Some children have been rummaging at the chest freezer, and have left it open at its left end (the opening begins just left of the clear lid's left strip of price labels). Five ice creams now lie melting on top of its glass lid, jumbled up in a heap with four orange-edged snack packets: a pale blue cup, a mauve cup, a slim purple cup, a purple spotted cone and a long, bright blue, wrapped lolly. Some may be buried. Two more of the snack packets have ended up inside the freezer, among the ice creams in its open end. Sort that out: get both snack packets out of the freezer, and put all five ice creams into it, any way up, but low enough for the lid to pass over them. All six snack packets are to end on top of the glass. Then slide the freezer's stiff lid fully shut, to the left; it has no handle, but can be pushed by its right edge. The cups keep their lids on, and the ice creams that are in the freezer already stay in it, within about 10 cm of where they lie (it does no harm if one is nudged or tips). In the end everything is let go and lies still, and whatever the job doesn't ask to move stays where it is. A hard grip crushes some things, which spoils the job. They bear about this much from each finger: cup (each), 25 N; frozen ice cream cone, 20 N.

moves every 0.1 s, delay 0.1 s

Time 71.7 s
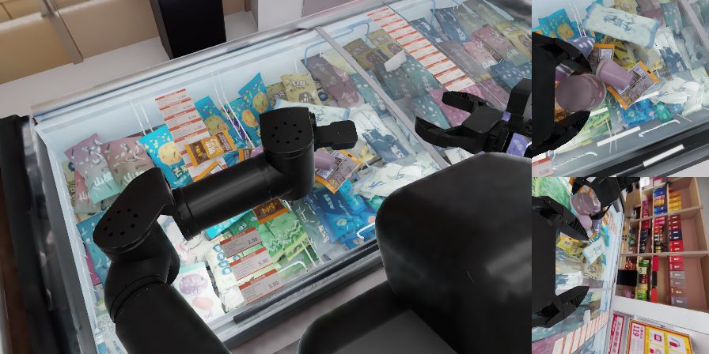C559 R577650381434526571573500568094e628674269 L513690359512598514512512401083e453628291

L500500500500500500494
L500491500500500500494
L500482500500500500504
L500469502
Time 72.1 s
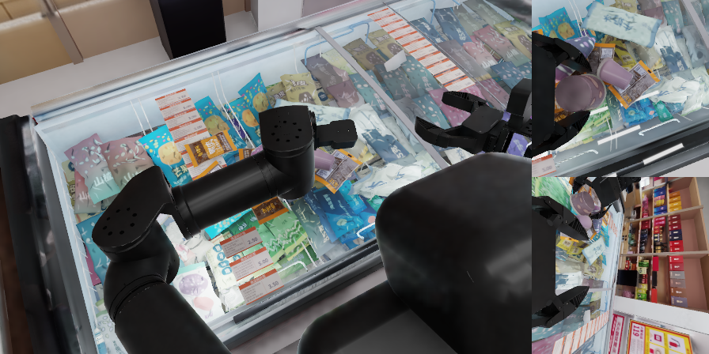C559 R577650381434526571573500568094e628674269 L513687358511599513512511401083e453626291

L501461502
L501473503
L502489503
L502499500
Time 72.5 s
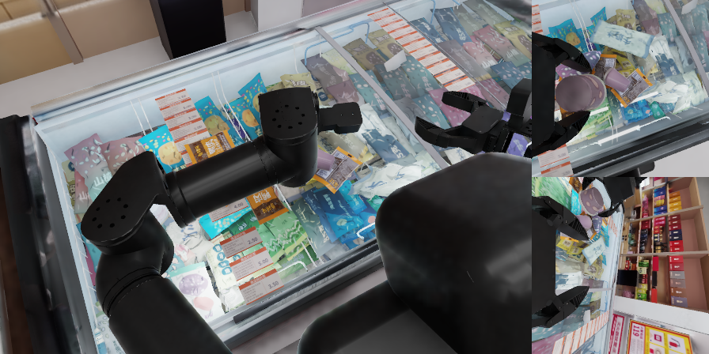C559 R577650381434526571573500568094e628674269 L513677359511598514512512402083e452620292

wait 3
L493490497500499500500
L484481493499498500500
L474481492500497500500
L469486489500497500500
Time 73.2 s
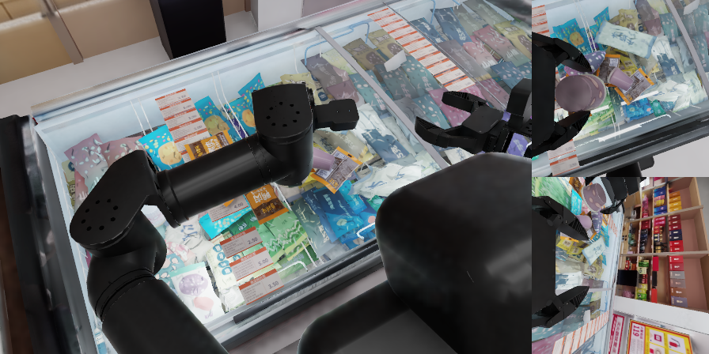C559 R577650381434526571573500568094e628674269 L507672356511599513514511402083e449618290

L467489487499497500500
L481492493
L480496493500498499500
L473498488
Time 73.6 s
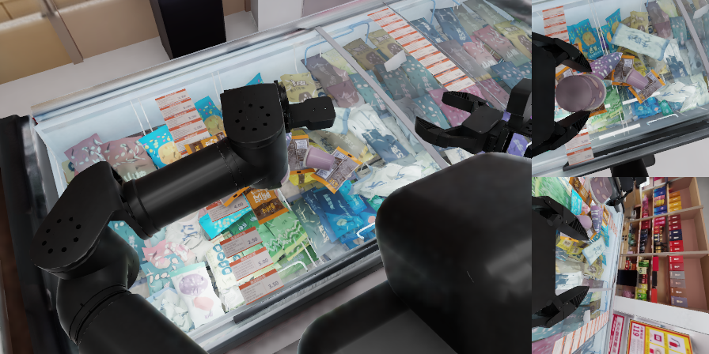C559 R577650381434526571573500568094e628674269 L498670352511599512517510402083e441616283

L465497486500497500500
L480498491
L480499492499498500500
L473499489e484493478
